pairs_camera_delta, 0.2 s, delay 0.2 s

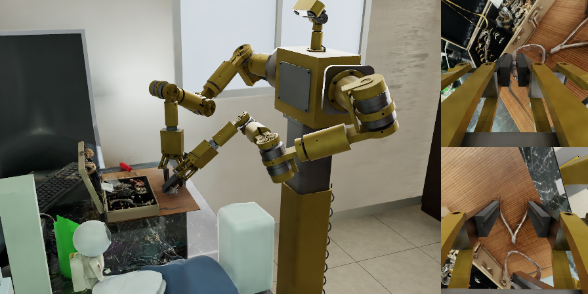R -188 145 1746, 0 94 34, 98 6 -18, 45. L -197 148 1617, -74 67 4, 34 31 89, 9. Camera 749, 0 -94 -34

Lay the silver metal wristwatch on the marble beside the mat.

R: position x=+1 y=+3 z=-4 rotation rx=+0.1 ry=+0.1 rz=-0.4 grip=+1 | L: position x=+1 y=+5 z=+1 rotation rx=+0.0 ry=-0.1 rz=-0.2 grip=-6
